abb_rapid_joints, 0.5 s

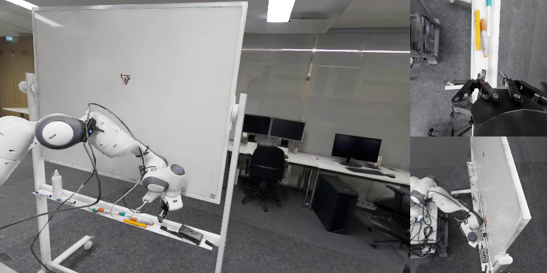R joints -25 34 -10 -103 39 131 23, 580 -308 69, 22 29 -93, 96 8 25, 47. Camera -185 -739 702, 93 30 -20, 33 -94 11
MoveAbsJ [-24.8,33.9,-10.0,-102.9,38.7,131.0,22.6], vmax, fine, tool0;
g_MoveTo 47.1;

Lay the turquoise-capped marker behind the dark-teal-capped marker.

MoveAbsJ [-13.0,22.3,-3.0,-126.5,45.6,151.5,26.1], vmax, fine, tool0;
g_MoveTo 23.6;
